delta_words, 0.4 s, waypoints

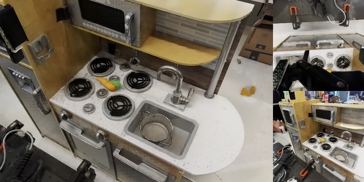R -245 267 323, -4 100 -1, -86 -3 50, 88. Camera 832, 0 76 65, 100 0 0

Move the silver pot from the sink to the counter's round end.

R right 20 down 11 away 28 tipaway 2 cw 1 tipleft 1 open 1
